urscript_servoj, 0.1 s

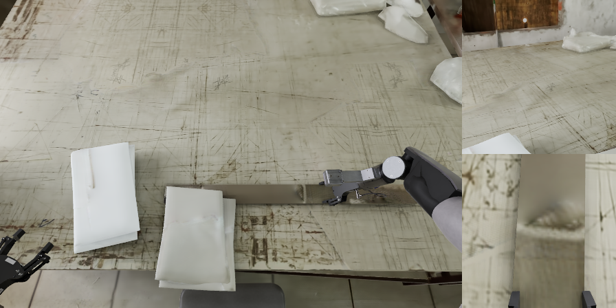R joints 85 51 -127 -58 44 -20 53, 470 -312 27, 7 47 -88, 100 3 9, 55. L joints 50 17 -70 -122 -41 21 -66, 261 428 290, 90 -36 -25, -37 -93 0, 70. Camera 157 5 884, 47 0 -88, 0 -100 0
servoj([1.4801, 0.8907, -2.2188, -1.0055, 0.7654, -0.3434, 0.9268]) # right
rq_move(56) # right
servoj([0.8703, 0.2985, -1.2252, -2.1277, -0.7170, 0.3641, -1.1480]) # left
rq_move(0) # left

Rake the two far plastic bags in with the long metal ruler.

servoj([1.4759, 0.8958, -2.2177, -1.0067, 0.7869, -0.3277, 0.9460]) # right
rq_move(205) # right
